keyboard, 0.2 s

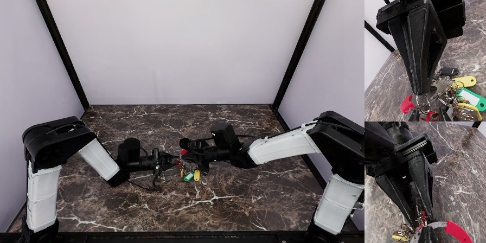R 10 561 441, -84 48 24, 15 -22 96, 2. L -24 585 444, 95 18 23, 10 55 -83, 19. Camera 656, 0 65 76, 100 0 0

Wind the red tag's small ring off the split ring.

R> x2 L> k7 q2 l2 x1
